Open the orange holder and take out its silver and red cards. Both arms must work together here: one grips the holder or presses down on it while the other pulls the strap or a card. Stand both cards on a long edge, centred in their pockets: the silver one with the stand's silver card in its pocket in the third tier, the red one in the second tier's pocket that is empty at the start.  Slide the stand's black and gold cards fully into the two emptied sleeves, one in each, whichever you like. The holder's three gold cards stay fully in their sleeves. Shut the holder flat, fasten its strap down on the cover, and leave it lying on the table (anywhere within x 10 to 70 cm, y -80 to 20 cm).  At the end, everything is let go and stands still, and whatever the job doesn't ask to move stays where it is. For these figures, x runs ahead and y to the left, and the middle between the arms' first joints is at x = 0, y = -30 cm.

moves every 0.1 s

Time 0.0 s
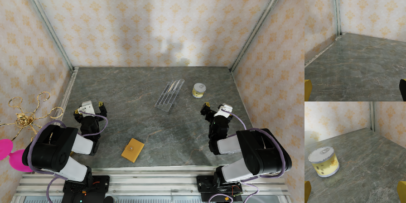C556 R594681368531519593593516466093 L422678365464512592593496537093

R496489495496496506463 L505497496494504505460
R491478490492491511463 L510493491489508509460
R482470486489488516481 L515491486485512514466
R474478486485487519500 L519498484481514516486
R464503484476486519500 L523514484475516518493
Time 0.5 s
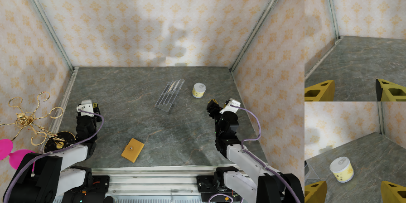C556 R590666365520522595592529474057 L425671361470516594595508530041

R460519480471486520500 L526520484472518519500
R457519478471487520500 L526516485474519519500
R458511478473489520500 L525510484476519518500
R458506479475491520500 L525509483478520517500
R459503479476493520500 L525508482478521517500
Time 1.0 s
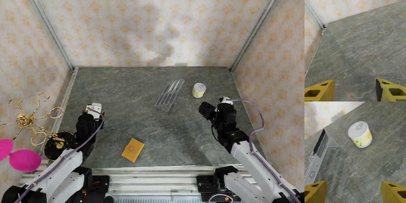C556 R574668359498552585588542477057 L433676355484538591595532504040

R459505479476495519500 L525506481479522516500
R460507480475496519500 L525504481480522515500
R460508480474498518500 L525503480482523514500
R461506481474499517500 L525503479483524513500
R460505481474500516500 L524502479483525513500
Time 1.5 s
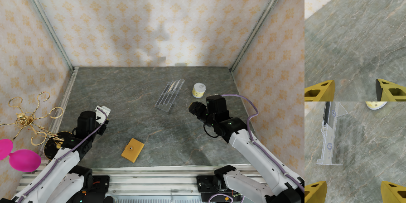C556 R559670353481573566580551467057 L441679349498558581586543472040

R461505481474501516500 L525500479484525512500
R462507481474502515500 L525498479485526510500
R462507481473503514500 L525501478485526509500
R462508482473504512500 L524503477484527509500
R461508482472505511500 L525503477484528508500
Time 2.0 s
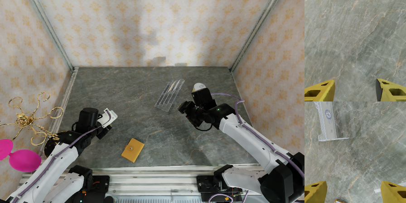C556 R545673349470585544572550452057 L447680343510572569570544444040

R462509482472506510500 L526501477485528506500
R463510481471506509500 L526501476486529505500
R464512481471507508500 L526501475486529503500
R465512481471507506500 L525502475486530502500
R466515481470508505500 L525501475486530500500
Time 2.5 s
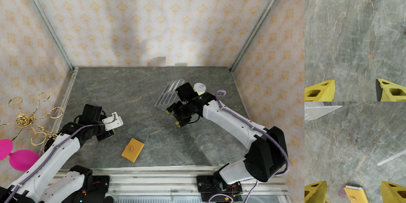C556 R530679346464592518564538433057 L455682336523584549546535419040

R467516481470508504500 L525501474486530499500
R470520481469509502500 L525501473487530498500
R472523480469509501500 L525500473487530496500
R478527482469509499500 L525501473487531494500
R483530483469510498500 L525500473487531492500
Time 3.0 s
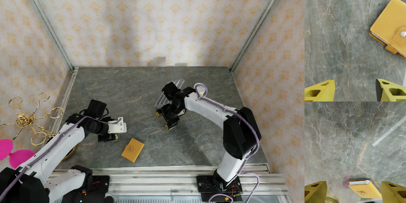C556 R517690344463592490555513417057 L463686329537590523514519403040

R491519484476507498500 L525501472487530490500
R496507484483505499500 L524500472487529489500
R500496486489503500500 L523501472487528487500
R500494489492502500500 L523501473487528485500
R501495489493501500500 L521501474488526484500
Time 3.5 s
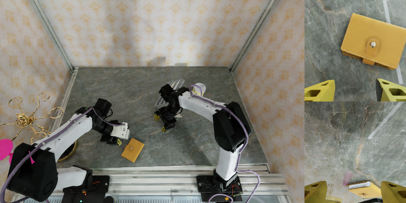C556 R515694342462591481550503414057 L470691323550587496483505402040

R501495490493500499500 L518499477489523484500
R502496491494500499500 L516497479491519484500
R502498493495500499500 L512493484493513487500
R503502493496500498500 L509493487493510488500
R502503495497500498500 L507494487492508489500
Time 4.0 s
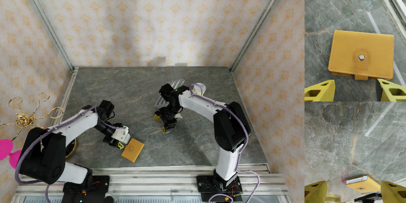C556 R515692340462590476550498414057 L474694319558580481465504406040

R501503498 L506497487491508489500
R500502500 L506497487490508489500
L506496487490508489500
L505494488491506490500
L505490489493504492500
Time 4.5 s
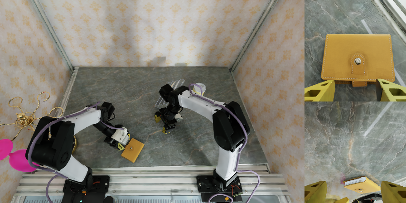C556 R515693339463590475550497414057 L475697318562574473457503410040

L504487490493502494500
L504487490493501495500
L503488490492500496500
L503489490492500496500
L502490490492500497500
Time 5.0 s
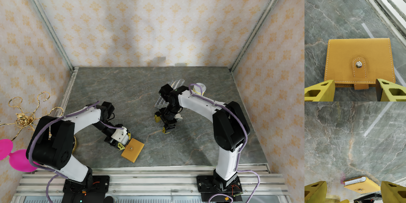C556 R515693339463590475550497414057 L476696318564571472455505411040

L500493490493500499500
L499496491494500500500
L499498494496500501500
L499500497
hold
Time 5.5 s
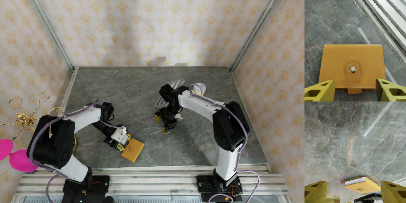C556 R515693339463590475550497414057 L476694315565569468455500410040

hold
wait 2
L504506500501500500491
L508512498500500500491
L508512499501500500495
L510515497
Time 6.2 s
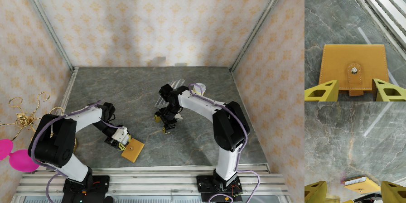C556 R515693339463590475550497414057 L477695316564569468455500411032

L510515496
L510516496
L508513497
L506512498
L504512498
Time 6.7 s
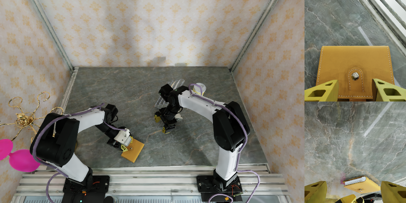C556 R515693339463590475550497414057 L479699315564570468455500411032

L504512498
L503513497
L503513497
L503512496
L503510497
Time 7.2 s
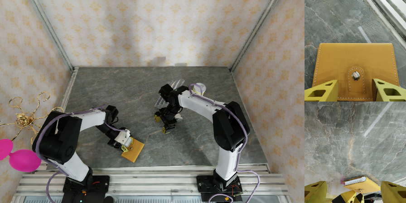C556 R515693339463590475550497414057 L479701315565569468456500410032

L503508497
L503508497
L502508497
L502508497
L501508497
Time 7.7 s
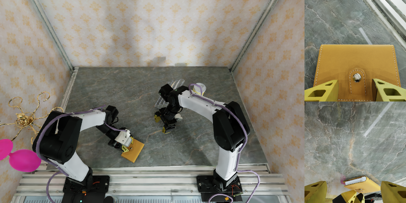C556 R515693340463590475550497414057 L479701315566568468456500410032

L501508497
L501508497
L500507497
L499507497
L499503497
L499499497501501503500
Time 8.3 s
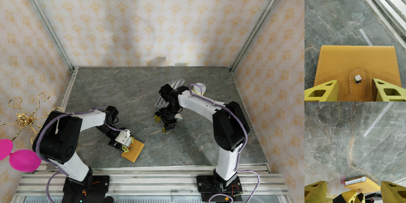C556 R515693340463590475550497414057 L480701315567568468457500410032

L499499497501501503484
L499499497501501503484
L498499497501501503492
L498499499
L498499499
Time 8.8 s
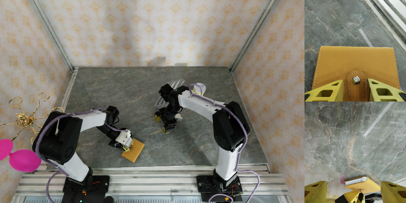C556 R515693340463590475550497414057 L480701315566568468456500410021

L498499499
L498500499500501501506
L498500499
L498500499
L498500499
L498500499
L498500499
L498500499
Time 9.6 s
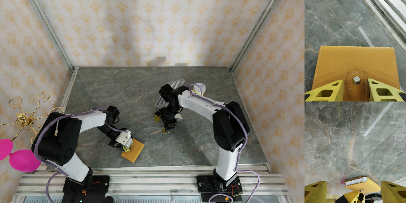C556 R515693340463590475550497414057 L480701314564569468455500411020

hold
hold
hold
hold
L501499501
L502499501
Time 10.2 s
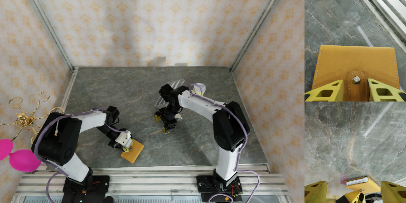C556 R515693340463590475550497414057 L480701314564570467454500411020

L502499501
L502499502
L502499502
L502499502
L502499502
L502499502
L502499502
L502499502
L502499502
L501500501
L501499501
hold
L504500504501492500500
L506500506501485500500
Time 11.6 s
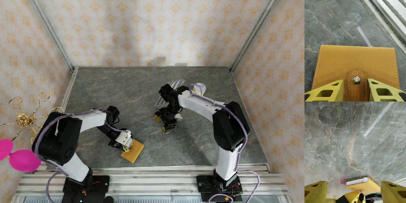C556 R515693340463590475550497414057 L480701314565569468457498410020

L508500508502480501500
L508500510503477502500
L510500512504476502500
L510501513504475503500
L510501515504474503500
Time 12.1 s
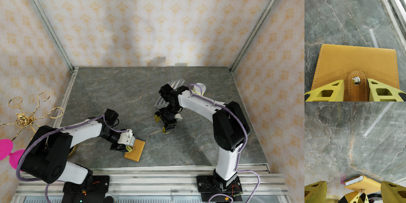C556 R515693340463590475550497414057 L482701315569570484480497402020

L509501518504474504500
L509501520505473504500
L508502522505472504500
L507502523506471504500
L506502525506471504500
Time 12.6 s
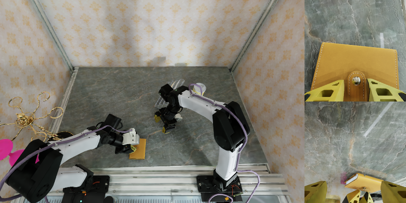C556 R515693340463590475550497414057 L487701317568573502510493401020

L505502526506470505500
L504502527506469505500
L500502525507475504500
L499502525507475504500
L498502525507474504500
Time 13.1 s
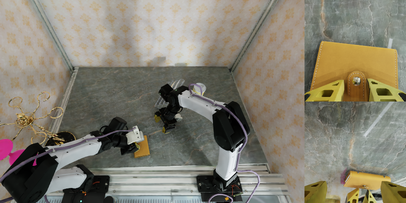C556 R515693340463590475550497414057 L490701320563576516533492406020

L497501523508476504500
L497501523508475504500
L497501523507473504500
L496500522507476503500
L493501520507481503500
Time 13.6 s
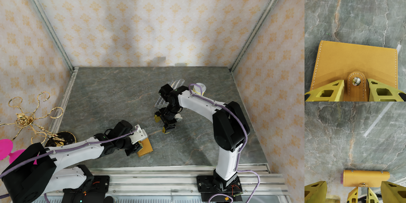C556 R515693340463590475550497414057 L492701322556579527550494414020

L492500519508486502500
L492501517508489502500
L492501516508491502500
L493501515508492502500
L493501514508493502500
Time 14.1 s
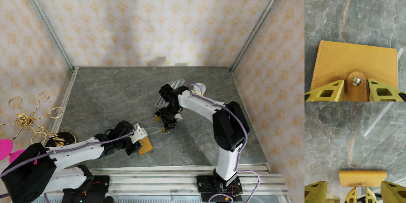C556 R515693340463590475550497414057 L492701323554578531556494417020

L493501513507494503500
L493501512507495503500
L493501511506495503500
L494501508504496503500
L494501506503497503500
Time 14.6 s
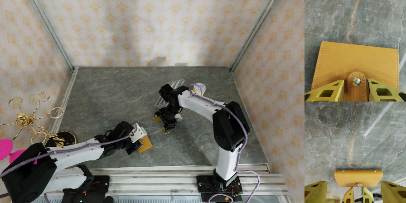C556 R515693340463590475550497414057 L491701326552577536559498419020

L495501504502498503500
L497501502
L498501500
hold
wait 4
R487502493499500503500
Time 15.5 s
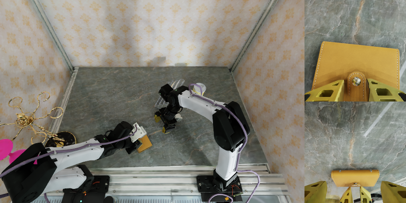C556 R515693340463590476550497414057 L490701327551577539560501420020

R474505485497501506500
R463507478495501509500
R472507480494502508500
R473512480494502507500
R474516482494503506500
